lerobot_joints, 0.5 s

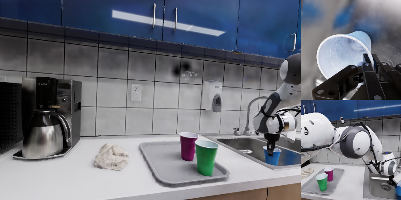R joints -42 61 0 -75 -15 156 -61, 596 -555 -27, 18 -31 -93, -45 82 -36, 9. Camera -61 439 311, 96 -28 -4, -27 -96 5
{"j1.pos": -42.4, "j2.pos": 61.2, "j3.pos": 0.0, "j4.pos": -75.2, "j5.pos": -15.0, "j6.pos": 155.7, "j7.pos": -60.9, "grip.pos": 10}

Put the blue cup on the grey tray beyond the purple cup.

{"j1.pos": -36.0, "j2.pos": 60.3, "j3.pos": -8.7, "j4.pos": -82.4, "j5.pos": -17.5, "j6.pos": 169.8, "j7.pos": -53.1, "grip.pos": 11}
